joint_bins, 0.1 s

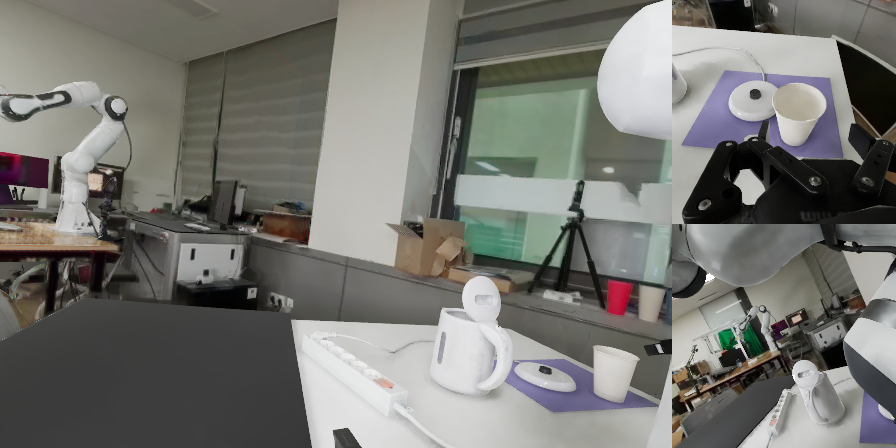R joints -45 55 -28 -102 104 107 34, 397 -552 146, 86 7 -50, 9 -100 1, 88. Camera -153 379 357, 95 -30 -4, -29 -95 13

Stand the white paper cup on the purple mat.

128 128 128 128 128 128 128 255
